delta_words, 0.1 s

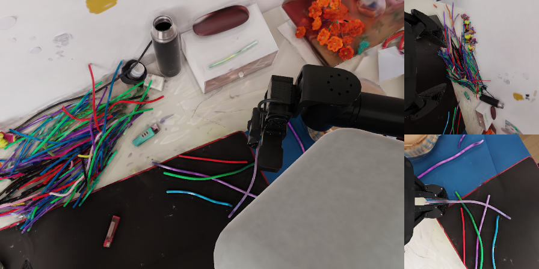R 148 869 193, -2 99 -15, -99 1 15, 5. L -383 689 -69, -5 60 80, 100 -1 7, 92. Camera 905, 0 97 25, 100 0 0

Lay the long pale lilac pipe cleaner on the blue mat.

R right 20 up 4 away 7 ccw 10 close 5
